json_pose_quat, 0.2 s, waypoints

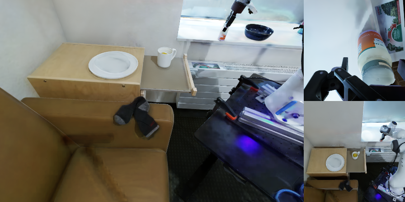R 500 -459 118, 19 9 -98, -41 91 0, 76. Camera 101 633 468, 47 -51 -72, -69 -72 6
{"arm": {"position": [0.500, -0.459, 0.118], "rotation": [0.104, -0.210, 0.972, 0.023], "gripper": 0.076}}

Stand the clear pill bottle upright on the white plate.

{"arm": {"position": [0.498, -0.459, 0.119], "rotation": [0.102, -0.210, 0.972, 0.024]}}
